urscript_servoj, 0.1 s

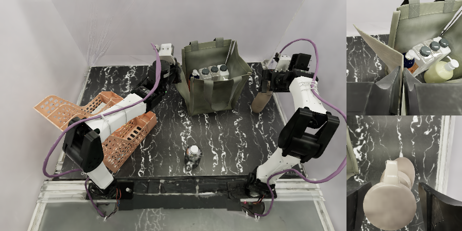R joints -21 102 87 -37 -15 -16, 429 -430 155, 65 2 -76, 2 -100 -1, 73. L joints -38 98 81 7 -17 -19, 444 1 280, 92 -36 -16, -31 -91 27, 3. Camera -125 10 846, 51 2 -86, 0 -100 -2
servoj([-0.3666, 1.7734, 1.5111, -0.6405, -0.2576, -0.2788]) # right
rq_move(49) # right
servoj([-0.6606, 1.7105, 1.4067, 0.1278, -0.2892, -0.3379]) # left
rq_move(247) # left

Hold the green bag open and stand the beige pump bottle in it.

servoj([-0.3680, 1.7559, 1.4748, -0.6064, -0.2650, -0.2861]) # right
rq_move(48) # right
servoj([-0.6579, 1.7080, 1.3975, 0.1326, -0.2789, -0.3290]) # left
rq_move(255) # left
